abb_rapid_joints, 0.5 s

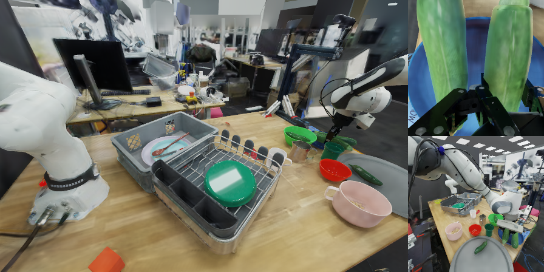R joints -13 59 -11 -78 17 138 -55, 681 -272 31, 5 2 -100, -38 93 0, 40. Camera 193 573 520, 80 -25 -55, -28 -96 2
MoveAbsJ [-13.3,59.2,-11.3,-77.8,17.1,137.9,-54.5], vmax, fine, tool0;
g_MoveTo 39.8;

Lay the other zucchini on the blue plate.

MoveAbsJ [-13.1,58.6,-11.5,-78.3,17.1,137.9,-54.5], vmax, fine, tool0;
g_MoveTo 50.7;
